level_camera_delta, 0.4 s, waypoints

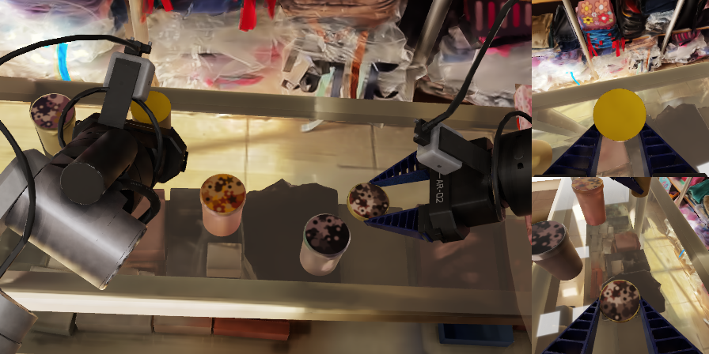R 184 726 386, -80 59 10, 13 0 99, 48. L -80 719 473, 17 60 78, 98 0 -22, 41. Camera 738, 7 87 49, 100 -8 0

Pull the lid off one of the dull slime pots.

R501500501500500500457 L500500500500500500459
